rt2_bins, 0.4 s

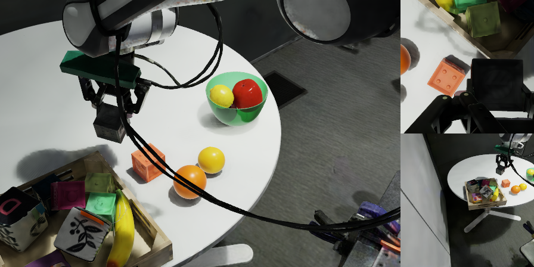R 708 -2 158, 5 15 -99, 94 32 9, 52. Camera 121 525 824, 42 -60 -68, -82 -57 0

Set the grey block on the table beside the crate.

0 144 90 87 160 148 85 217
